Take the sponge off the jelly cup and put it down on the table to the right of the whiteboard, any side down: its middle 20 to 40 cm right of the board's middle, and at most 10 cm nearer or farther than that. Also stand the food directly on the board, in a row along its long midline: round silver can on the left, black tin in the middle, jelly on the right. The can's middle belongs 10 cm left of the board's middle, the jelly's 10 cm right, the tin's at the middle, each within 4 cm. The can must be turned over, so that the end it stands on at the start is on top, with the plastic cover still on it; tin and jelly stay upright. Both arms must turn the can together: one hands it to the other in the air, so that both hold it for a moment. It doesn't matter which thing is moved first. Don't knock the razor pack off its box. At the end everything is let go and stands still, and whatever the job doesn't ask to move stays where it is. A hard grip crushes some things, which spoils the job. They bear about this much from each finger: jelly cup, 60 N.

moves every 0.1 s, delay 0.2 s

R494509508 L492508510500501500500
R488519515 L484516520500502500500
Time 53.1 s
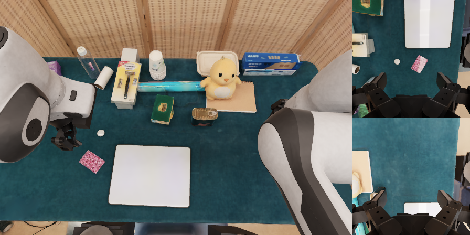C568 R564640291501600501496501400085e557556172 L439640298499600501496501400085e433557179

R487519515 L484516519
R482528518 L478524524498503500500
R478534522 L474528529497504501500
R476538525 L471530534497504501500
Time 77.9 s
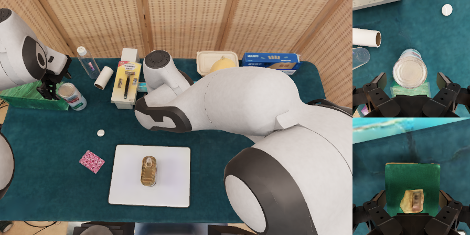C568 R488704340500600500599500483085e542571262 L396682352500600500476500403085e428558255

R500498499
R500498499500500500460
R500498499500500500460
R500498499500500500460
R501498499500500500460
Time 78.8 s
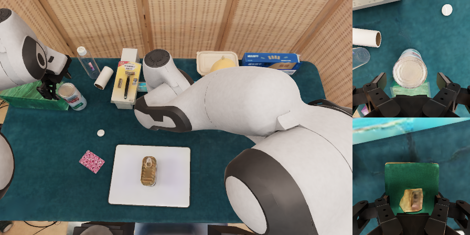C568 R488703340500600500599500483060e542571262 L396682352500600500476500403085e428558255

R501502498
R501501499
hold
R502484498
R503466497
R514463487500506501490
R524463477500513501490
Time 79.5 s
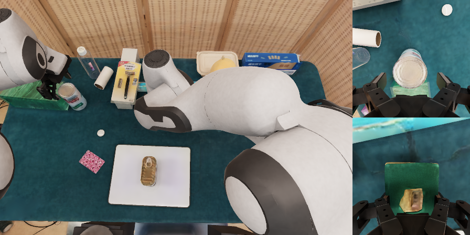C568 R488703339501600500599499483060e542570261 L396682352500600500476500403085e428558255

R523472474499514502490
R529483466499516502490
R532490463499518502490
R530495465500518503490
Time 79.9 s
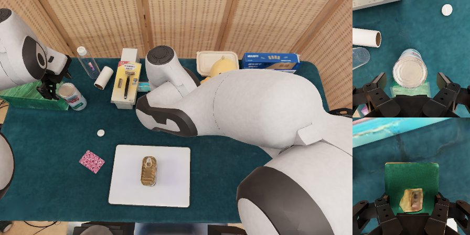C568 R493695336502600501596498474060e544565255 L396682352500600500476500403085e428558255

R533496464500519503490
R535495464501520503490
R532494467501519503490
R533493467501520502490
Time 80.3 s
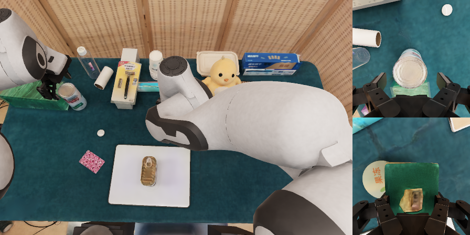C568 R502696327502600499590498457060e547560249 L396682352500600500476500403085e428558255

R534493466501521502490
R532493468501520503490
R533493467502520503490
R535494467502521502490
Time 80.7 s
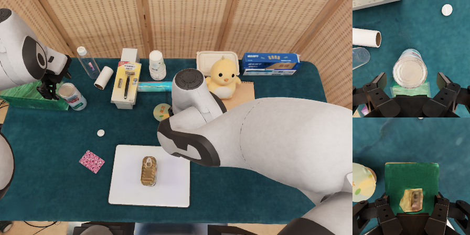C568 R512697318502600499580497441060e549556242 L396682352500600500476500403085e428558255

R533494469502519502490
R533494468502520502490
R534493468502521502490
R532493470503519502490
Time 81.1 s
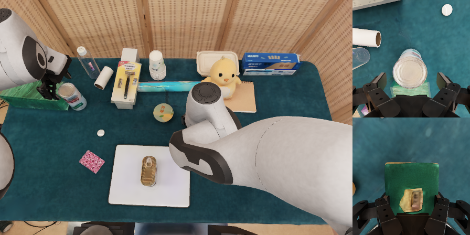C568 R520697310502600498569497428060e551553235 L396682352500600500476500403085e428558255

R534493470503520502490
R535494468503521502490
R533494471503519502490
R534495470503520501490
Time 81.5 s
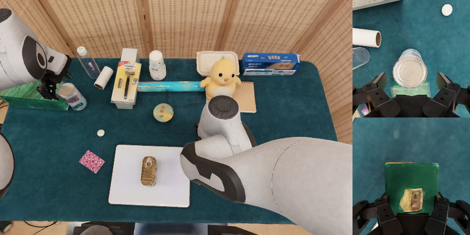C568 R529698301502600498555497416060e553551228 L396682352500600500476500403085e428558255

R535497470503522501490
R530497475503519501490
R525507480503515501490
R519515486503511502490
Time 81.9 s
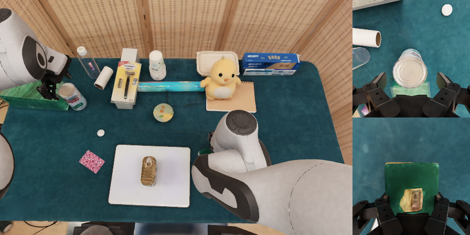C568 R540699290502600498535497406060e555549220 L396682352500600500476500403085e428558255

R513515492503507502490
R508519497502505502490
R504522501501503501490
R502525504
